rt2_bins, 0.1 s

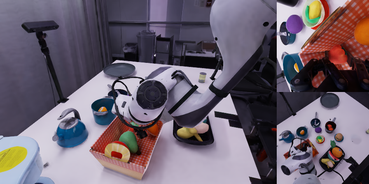R 681 24 42, 32 -53 -78, -60 53 -60, 46. Camera 505 507 494, 26 -83 -50, -95 -30 -1

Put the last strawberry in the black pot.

0 125 130 132 128 128 128 238
